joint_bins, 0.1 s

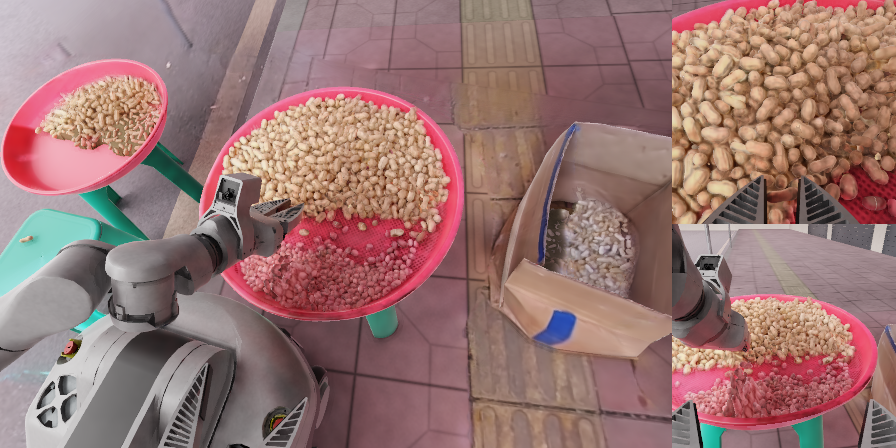R joints -143 4 9 -166 5 -25 6, 352 -261 615, 92 -1 -38, 0 -100 1, 119. L joints 34 -17 42 -65 -49 42 57, 665 -165 489, 72 -8 -69, -11 -99 0, 23. Camera 385 -423 1054, 41 25 -88, 28 -95 -14

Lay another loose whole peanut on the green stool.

128 128 128 128 128 128 128 253 131 146 123 98 118 153 123 43
